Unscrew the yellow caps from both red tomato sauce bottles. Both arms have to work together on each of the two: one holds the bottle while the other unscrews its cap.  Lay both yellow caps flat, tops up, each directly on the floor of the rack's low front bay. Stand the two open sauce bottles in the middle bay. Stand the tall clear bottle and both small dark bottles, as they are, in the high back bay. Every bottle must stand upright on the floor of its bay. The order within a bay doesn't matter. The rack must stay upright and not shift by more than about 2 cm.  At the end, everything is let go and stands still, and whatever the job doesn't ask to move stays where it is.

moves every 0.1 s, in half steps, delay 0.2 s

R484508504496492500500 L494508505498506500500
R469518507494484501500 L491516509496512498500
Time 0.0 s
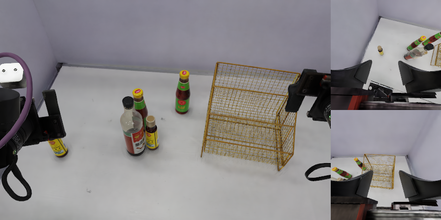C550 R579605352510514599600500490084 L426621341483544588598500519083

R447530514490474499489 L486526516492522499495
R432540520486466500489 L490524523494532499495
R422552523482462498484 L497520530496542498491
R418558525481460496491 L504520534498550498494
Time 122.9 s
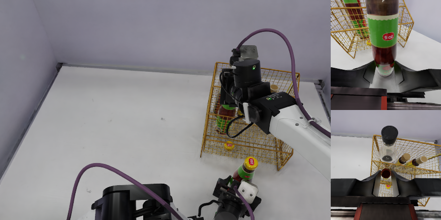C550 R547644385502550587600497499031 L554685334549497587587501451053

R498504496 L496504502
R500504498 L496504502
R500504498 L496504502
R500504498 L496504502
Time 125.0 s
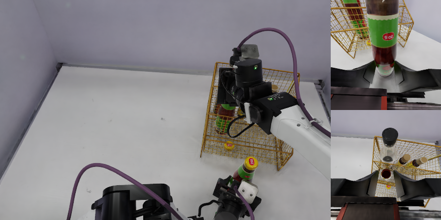C550 R547643385501548588600498500049 L554685334549497587587501451053

R500522498494500497500 L496504500
R502520500494500497500 L496504500
R503502488494500497500 L496504502
R502486478494500497500 L496504502
R501466456494502499500 L496504500
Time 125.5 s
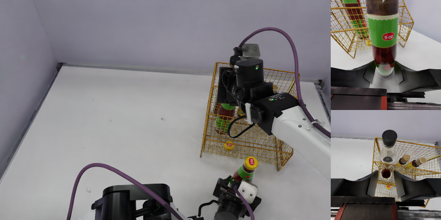C550 R547642385501548588600498500049 L554685334549497587587501451053

R504442441494504499500 L496504500
R504432423494510501500 L496504500
R505434413490516503500 L496504502
R510458404484522504508 L496504500
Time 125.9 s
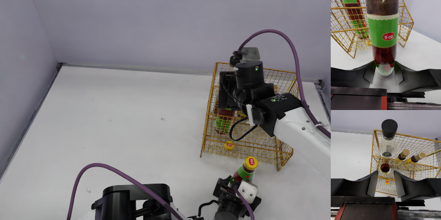C550 R547642379501553585600496501049 L554685334549497587587501451053

R515482400478526502508 L496504500
R519498399474530503508 L496504500
R523502397474532503500 L496504500
R523502397474532505500 L496504502
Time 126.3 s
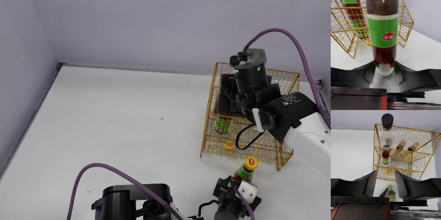C550 R546637366506559581600497495057 L554685334549497587587501451053

R525500395476532505500 L496504502
R525500395476534505500 L496504502
R525502395476534505500 L496504502
R524496425482528504500 L496504500
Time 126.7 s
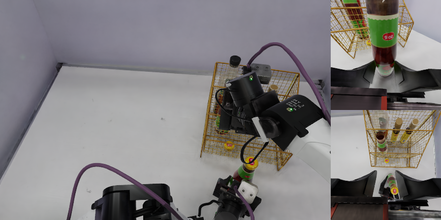C550 R547639352513569571599497485059 L554685334549497587587501451053

R524498429484526502500 L496504502
R523496437486524502500 L496504502
R519496436488522503500 L496504500
R519490452492518501500 L496504500
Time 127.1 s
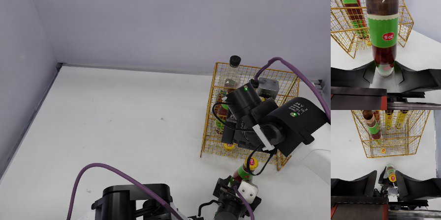C550 R548641340518577561597498474059 L554685334549497587587501451053

R518490458494516501500 L496504502
R516492462494514501500 L496504502
R514494464494512501500 L496504502
R514494466494512501500 L496504500
